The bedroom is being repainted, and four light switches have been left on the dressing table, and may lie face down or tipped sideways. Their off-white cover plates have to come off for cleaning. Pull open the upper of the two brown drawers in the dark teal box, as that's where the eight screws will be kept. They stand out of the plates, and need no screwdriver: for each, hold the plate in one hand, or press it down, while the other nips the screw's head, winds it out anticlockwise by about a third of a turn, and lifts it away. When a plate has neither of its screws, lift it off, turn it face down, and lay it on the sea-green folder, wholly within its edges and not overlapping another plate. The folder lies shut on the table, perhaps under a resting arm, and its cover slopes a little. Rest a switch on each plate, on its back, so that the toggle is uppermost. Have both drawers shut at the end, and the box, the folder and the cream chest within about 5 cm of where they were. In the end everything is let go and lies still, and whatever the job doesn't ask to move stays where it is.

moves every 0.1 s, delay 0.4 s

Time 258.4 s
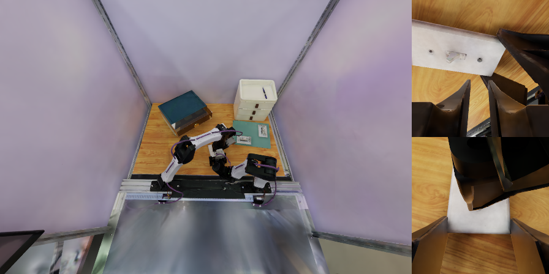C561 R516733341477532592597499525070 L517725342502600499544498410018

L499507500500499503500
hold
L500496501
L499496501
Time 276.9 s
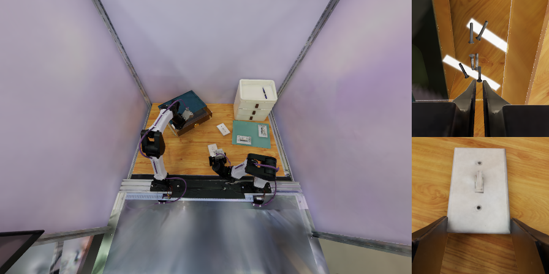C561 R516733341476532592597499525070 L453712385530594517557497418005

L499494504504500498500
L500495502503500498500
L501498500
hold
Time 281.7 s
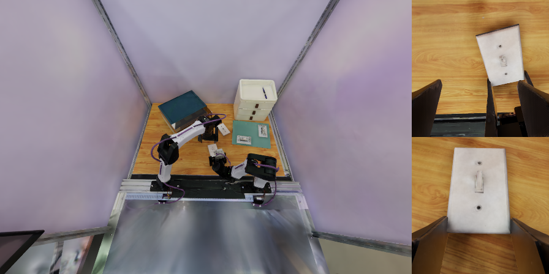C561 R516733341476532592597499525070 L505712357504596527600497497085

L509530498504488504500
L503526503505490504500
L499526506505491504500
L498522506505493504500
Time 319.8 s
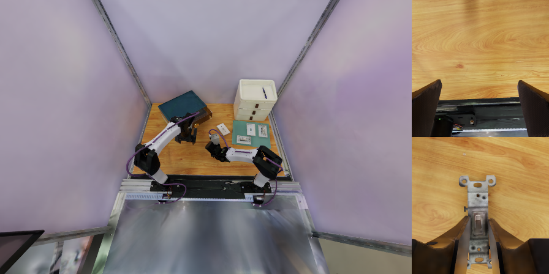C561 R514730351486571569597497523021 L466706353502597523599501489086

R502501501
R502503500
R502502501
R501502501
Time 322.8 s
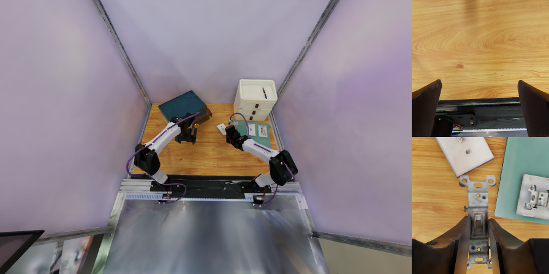C561 R548715372502567574600497501021 L466706353502597523599501489086

R520497517503497503490
R519499518503497503490
R518500520503496503490
R524500524503497503490
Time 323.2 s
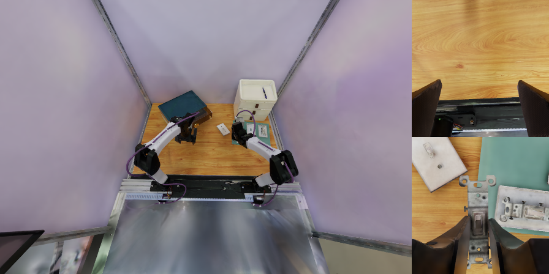C561 R556715376504567574600497497022 L466706353502597523599501489086

R519500521502497503490
R518497524503497503490
R517492528505496503490
R523491533506497503490
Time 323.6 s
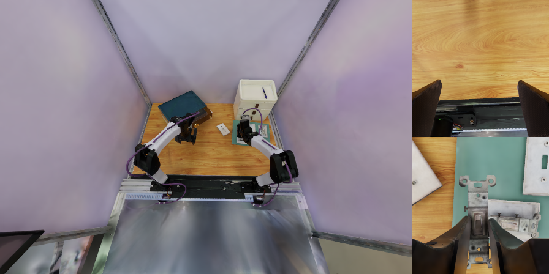C561 R567714381507566575600498493022 L466706353502597523599501489086

R530493534506498503490
R530494534505498503490
R522494531505497503490
R520498531506497503490
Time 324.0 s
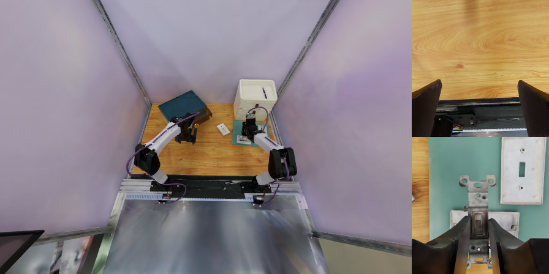C561 R578716386510567573599498488022 L466706353502597523599501489086

R518502529506496502490
R513502525506496502490
R508507521506496502490
R501507518507495502490
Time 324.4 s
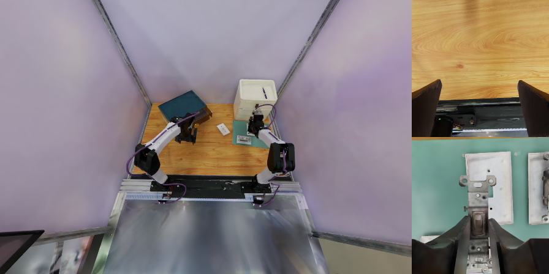C561 R591717393515567573598498482022 L466706353502597523599501489086

R497508518507494502490
R496507514506494502490
R495509509504495502490
R494510506503495502490
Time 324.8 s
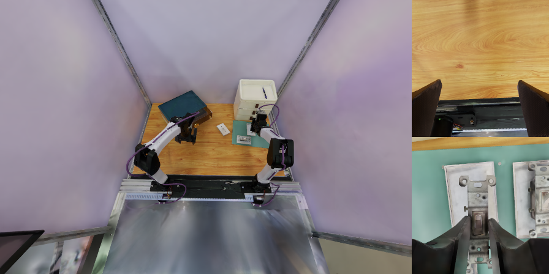C561 R596721396516567573598498480022 L466706353502597523599501489086

R493512504503495503490
R493516503502495503490
R493515501502495503490
R493513502502495502490
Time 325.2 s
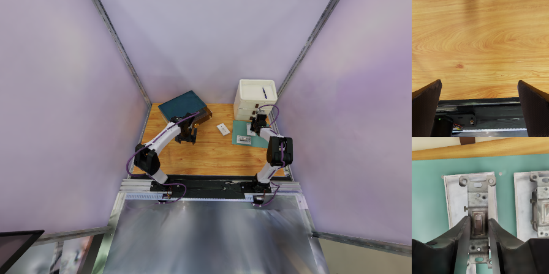C561 R597722399516564575598498481022 L466706353502597523599501489086

R493512502502495502490
R494511503502495502490
R493510502502495502490
R493508501502495502490
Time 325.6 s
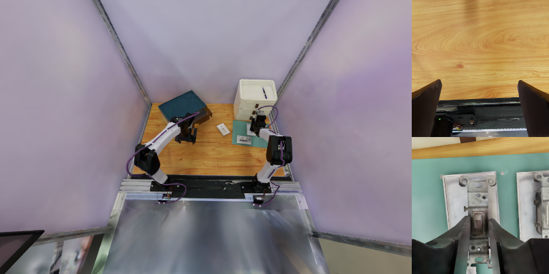C561 R597725399516564575598498481022 L466706353502597523599501489086

R493506501502495502490
R493505502502495502490
R493505502502495502490
R494505501501496502490
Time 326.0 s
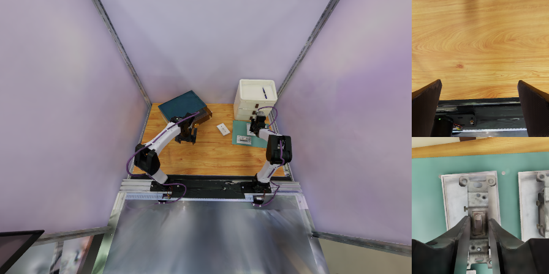C561 R597727399516564575598498481022 L466706353502597523599501489086

R496504500501497502490
R498501501
hold
hold
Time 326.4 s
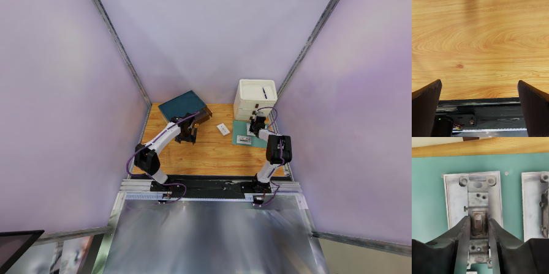C561 R596728400513563576599499484022 L466706353502597523599501489086

hold
hold
hold
R500500499499501500525
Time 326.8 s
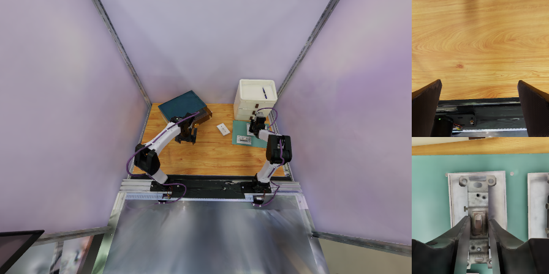C561 R595728400511563577599501486022 L466706353502597523599501489086

R500500499499501500525
R500500499499501500522
hold
R500494499
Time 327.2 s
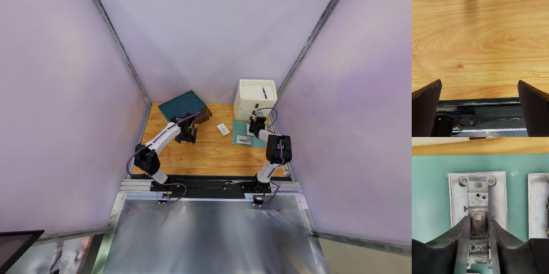C561 R595728400511563577599501486023 L466706353502597523599501489086

R500488499
R500481499
R500472501
R500463503
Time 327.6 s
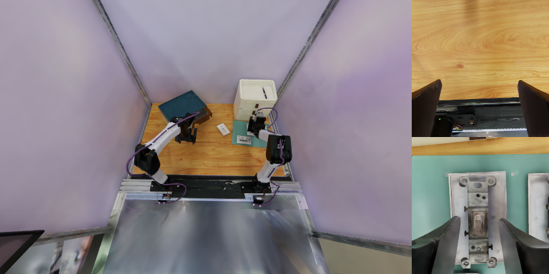C561 R595728400511563577599501486045 L466706353502597523599501489086

R500456503503500500500
R492462502502498499540
R484472501500495499540
R470482500496491499528
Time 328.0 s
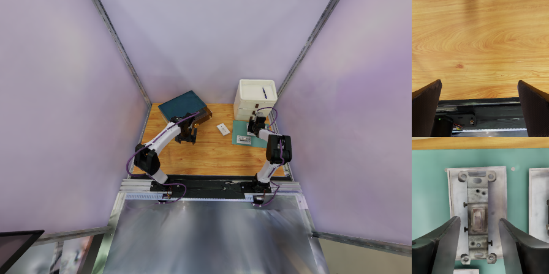C561 R595727399510566575599501485045 L466706353502597523599500489086

R457487499494487498500
R460487500495488498500
R459491500494487498500
R460495498492487498500
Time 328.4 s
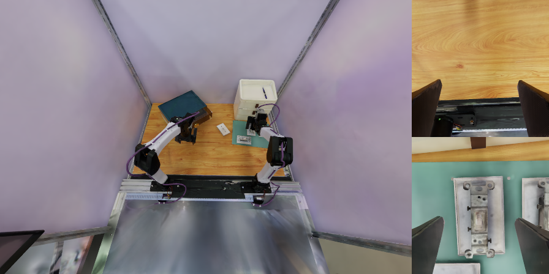C561 R594721400509566575599501487085 L466706353502597523599500489086

R455497498490486498500
R448501498489484498500
R446504495487483498500
R448505493487483498500
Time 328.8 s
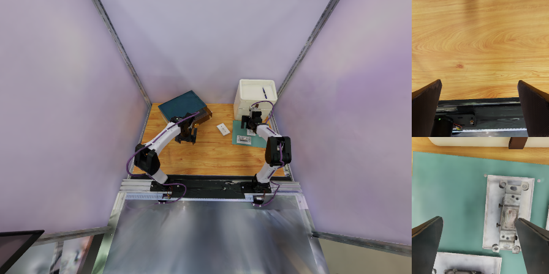C561 R582718401502568573600499499085 L466706353502597523599500489086

R448504493487483498500
R448503492487483498500
R448502492487483498500
R451503491487484498500
